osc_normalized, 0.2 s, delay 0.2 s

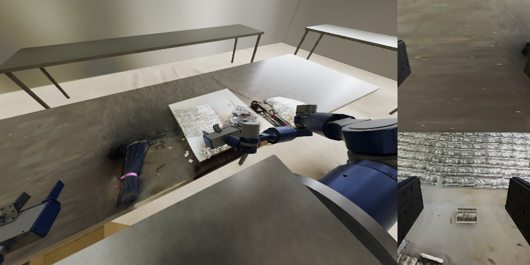R 501 -280 61, 82 -1 -57, -2 -100 -1, 64. L 450 398 135, 93 0 -36, -1 -100 -1, 86. Base. Head -25 50. Camera 114 -28 594, 58 -28 -76, -42 -91 0

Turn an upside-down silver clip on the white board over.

[0.002, 0.000, -0.010, 0.000, 0.000, 0.000, -0.01, 0.000, 0.000, 0.000, 0.000, 0.000, 0.000, -1.00, 0.000, 0.000, 0.000, 0.000, 0.000]
